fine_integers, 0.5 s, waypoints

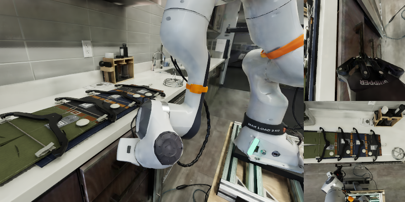R 403 282 83, 64 -38 -67, -73 -2 -68, 14. Camera 80 649 523, 50 -78 -37, -83 -55 3
40324,28226,8284,-17507,20060,-11283,1381

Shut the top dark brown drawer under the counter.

43755,28327,8278,-17625,20017,-11463,0
